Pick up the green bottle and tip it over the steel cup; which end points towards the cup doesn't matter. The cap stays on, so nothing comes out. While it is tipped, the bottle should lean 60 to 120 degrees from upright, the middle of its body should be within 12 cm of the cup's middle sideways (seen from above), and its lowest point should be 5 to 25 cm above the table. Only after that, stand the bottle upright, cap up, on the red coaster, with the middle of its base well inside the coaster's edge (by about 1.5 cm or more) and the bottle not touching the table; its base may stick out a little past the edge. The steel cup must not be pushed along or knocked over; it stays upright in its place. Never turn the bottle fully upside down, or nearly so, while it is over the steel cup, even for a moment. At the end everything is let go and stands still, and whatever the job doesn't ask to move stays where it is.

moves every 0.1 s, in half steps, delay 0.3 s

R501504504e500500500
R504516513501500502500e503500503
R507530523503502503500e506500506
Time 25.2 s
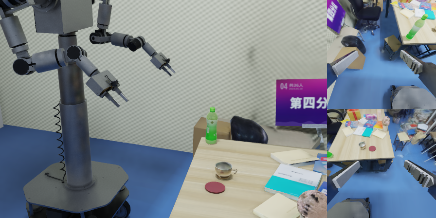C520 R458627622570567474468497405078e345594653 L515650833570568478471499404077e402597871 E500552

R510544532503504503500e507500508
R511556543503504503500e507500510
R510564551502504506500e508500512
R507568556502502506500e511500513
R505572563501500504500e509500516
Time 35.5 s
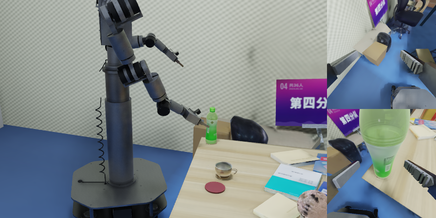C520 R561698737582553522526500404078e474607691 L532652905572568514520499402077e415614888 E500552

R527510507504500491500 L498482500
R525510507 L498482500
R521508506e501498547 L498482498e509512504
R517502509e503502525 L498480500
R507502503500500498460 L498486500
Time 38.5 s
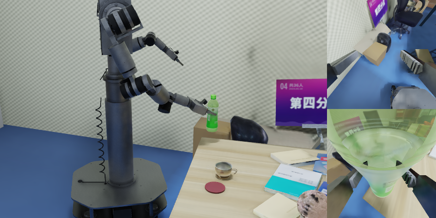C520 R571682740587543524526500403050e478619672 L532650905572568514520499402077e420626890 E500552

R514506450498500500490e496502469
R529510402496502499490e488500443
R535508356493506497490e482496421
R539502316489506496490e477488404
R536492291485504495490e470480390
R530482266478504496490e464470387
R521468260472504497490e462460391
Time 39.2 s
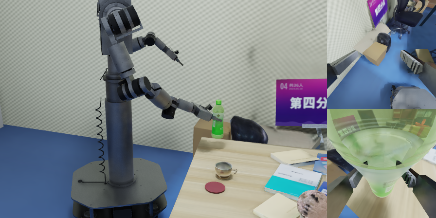C520 R578683715588543520524496403050e475618659 L531650905572568514520499402077e419626890 E500552

R513454268470506498490e464454400
R505448289472506499490e465452414
R500446317474504499490e471454429
R496454363475502501490e477462449
R497470420485502501490e487478471
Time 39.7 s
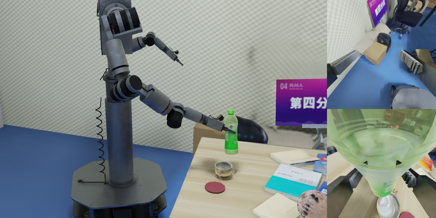C520 R584675655590543506519474405050e466609632 L531650905572568514520499402077e419626890 E500552

R499488471e496492489
R499498496
hold
hold
hold
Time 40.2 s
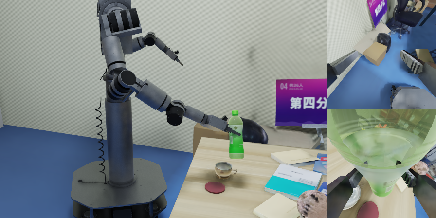C520 R583666630590544499517462409050e462602622 L532650905572568514520499402077e420626890 E500552

R502500500484492499490
R500500500469486500490
R500500500453478501490
R500502500439470501490
R500502500429464501490
R500500500422462502490
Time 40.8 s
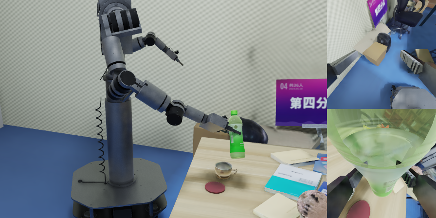C520 R583666629590543498524446419050e461603622 L532650905572568514520499402077e420626890 E500552

R500500500427464500490
R500502502433466502490
R500502502441470501490
R500502500449476501490
R500500500461482501490
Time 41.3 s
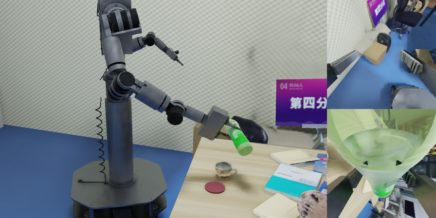C520 R583666630590543499543411484050e460604623 L532650905572568514520499402077e420626890 E500552

R500502500473488501490
R500502500486494499490
hold
R500500500512504500490
R500500500522510500490
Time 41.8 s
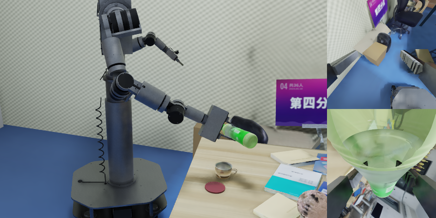C520 R584666630590543498542413527050e459605624 L532650905572568514520499402077e420626890 E500552

R500500500535518500490
R500502500547524499490
R500502500559528499490
R500500500567532498490
R500498498571536499490
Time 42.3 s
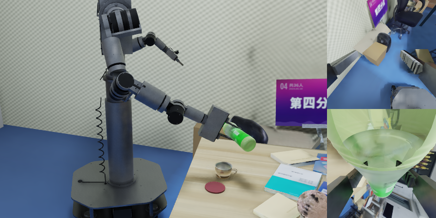C520 R584666630590543499543410504050e460605624 L532650905572568514520499402077e420626890 E500552

R500500500578538498490
R500502500573536500490
R500500498565532500490
R500500500551526499490
R500500500535518498490
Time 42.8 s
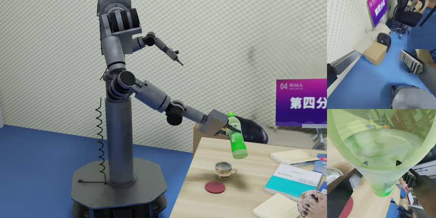C520 R583667630590544499531433432050e461603622 L532650905572568514520499402077e420626890 E500552

R500500500518508499490
hold
hold
hold
hold
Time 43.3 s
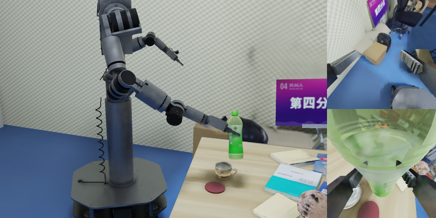C520 R583667630590544499517462409050e461602622 L532650905572568514520499402077e420626890 E500552

R498510487507510497490e495514513
R488540457524534490490e488544542
R460582433541558487490e478568573
R415628443549566491490e470576594
R389640473544560494490e468564594
R411604499527538499490e478540565
